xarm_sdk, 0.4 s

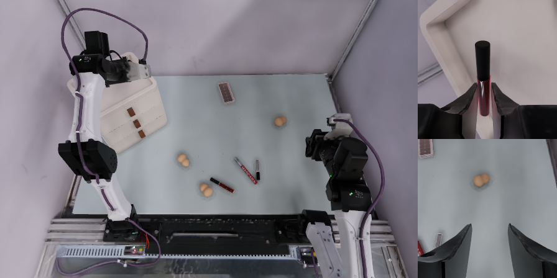R 240 -312 253, 95 1 -31, 1 -100 0, 42. L 481 356 297, 64 -9 -76, -76 -12 -63, 14. Camera -175 7 949, 51 3 -86, 1 -100 -2
right.set_servo_cartesian([239.8, -311.7, 252.8, -179.6, -71.9, 0.4])
right.set_gripper_position(426)
left.set_servo_cartesian([480.6, 355.8, 297.0, -140.1, -8.7, -88.1])
left.set_gripper_position(141)

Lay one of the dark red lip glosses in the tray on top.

right.set_servo_cartesian([239.8, -311.7, 252.7, -179.7, -72.0, 0.4])
right.set_gripper_position(418)
left.set_servo_cartesian([486.4, 351.2, 284.5, -137.5, -7.9, -96.2])
left.set_gripper_position(0)
